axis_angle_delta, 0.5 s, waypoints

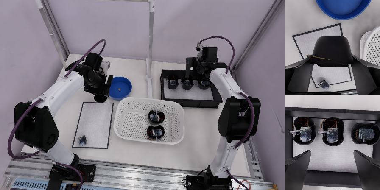R 526 -243 165, 71 8 -70, 12 -99 0, 78. L 352 233 159, 44 -9 -89, -16 -99 1, 68. Camera -128 1 874, 56 3 -83, 9 -100 3

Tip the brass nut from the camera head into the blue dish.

right position: 0.0 0.0 0.0; gripper: 7.7
left position: 14.3 -4.0 -0.1; rotation: -0.15 -0.98 -0.09 31.0; gripper: 5.5
